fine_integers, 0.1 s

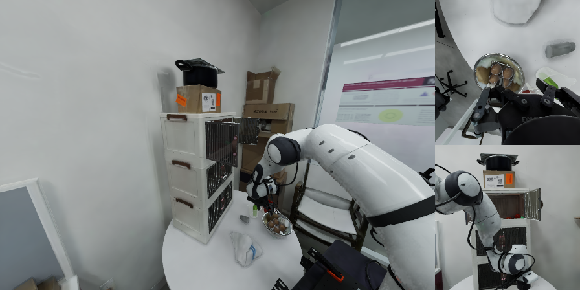R 548 -251 118, -16 -14 -98, 97 17 -19, 87. Camera 71 404 831, 84 -48 -26, -50 -87 -2
54846,-25124,11823,-19707,-23768,3292,8690

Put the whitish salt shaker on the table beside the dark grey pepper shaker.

51488,-28842,12695,-20879,-22233,3956,8707
